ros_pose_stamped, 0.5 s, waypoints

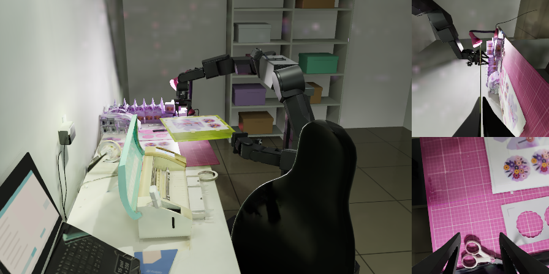R 427 -442 129, 4 50 -87, 100 -8 0, 48. L 200 17 153, 22 -98 4, 5 -3 -100, 2. Camera 502 1789 805, -9 -94 -34, -100 9 0
right_pose: {position: {x: 0.4271, y: -0.4421, z: 0.1290}, orientation: {x: -0.710, y: -0.656, z: -0.191, w: 0.173}}
right_gripper: {position: 0.0485}
left_pose: {position: {x: 0.1996, y: 0.0175, z: 0.1534}, orientation: {x: -0.061, y: 0.692, z: -0.714, w: 0.093}}
left_gripper: {position: 0.0017}

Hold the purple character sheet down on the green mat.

right_pose: {position: {x: 0.4269, y: -0.4426, z: 0.1294}, orientation: {x: -0.710, y: -0.657, z: -0.188, w: 0.171}}
right_gripper: {position: 0.0501}
left_pose: {position: {x: 0.2318, y: -0.0210, z: 0.1082}, orientation: {x: 0.012, y: 0.697, z: -0.716, w: 0.021}}
left_gripper: {position: 0.0000}
